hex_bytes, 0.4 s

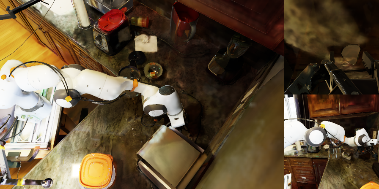R 237 1061 290, 36 87 -33, 64 2 77, 52. Camera 1446, 0 90 45, 100 0 0

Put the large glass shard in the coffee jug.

802801804800800800697
